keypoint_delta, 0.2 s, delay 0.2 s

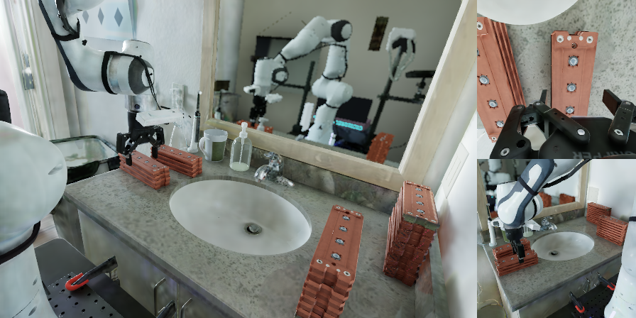R -269 342 731, 0 100 -1, -60 -1 -80, 88. Camera 401, 4 38 92, 99 -11 0

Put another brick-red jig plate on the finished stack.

R498503509502499500501501501
